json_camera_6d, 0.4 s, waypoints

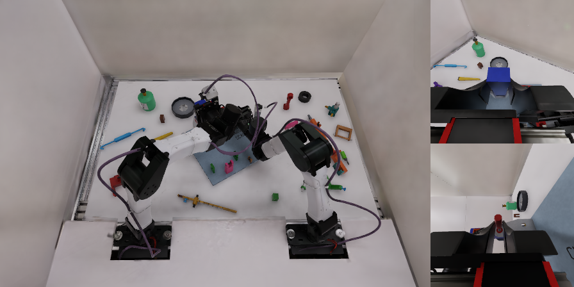R 27 -132 1028, -57 -71 42, 1 51 86, 16. L -53 -132 957, -50 -65 58, 86 -46 22, 41. Camera 950, -1 -50 -87
{"right": {"position": [0.027, -0.132, 1.028], "rotation": [0.823, -0.494, 0.280, 0.010, 0.505, 0.863], "gripper": 0.016}, "left": {"position": [-0.053, -0.132, 0.957], "rotation": [-0.117, -0.606, -0.787, 0.861, -0.457, 0.224], "gripper": 0.041}}

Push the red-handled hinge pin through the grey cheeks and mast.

{"right": {"position": [0.030, -0.134, 1.029], "rotation": [0.819, -0.503, 0.276, 0.019, 0.505, 0.863], "gripper": 0.000}, "left": {"position": [-0.053, -0.117, 0.983], "rotation": [-0.096, -0.648, -0.756, 0.868, -0.426, 0.255], "gripper": 0.030}}
